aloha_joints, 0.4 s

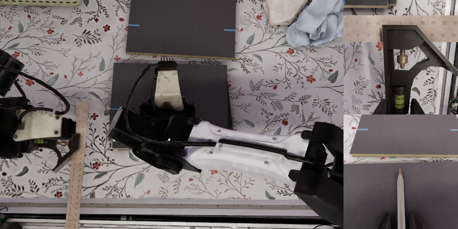R joints 70 130 92 -31 46 61, 288 18 49, 75 -1 -66, -2 -100 0, 24. L joints -29 75 54 -63 11 62, 182 264 110, 0 -22 -98, -100 1 0, 26. Camera -7 -1 875, 30 1 -95, 1 -100 -1
[-0.503, 1.307, 0.937, -1.100, 0.193, 1.075, 0.27, 1.217, 2.264, 1.613, -0.548, 0.795, 1.059, 0.25]

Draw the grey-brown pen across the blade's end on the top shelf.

[-0.503, 1.307, 0.937, -1.100, 0.193, 1.075, 0.00, 1.213, 2.262, 1.605, -0.539, 0.785, 1.051, 0.00]
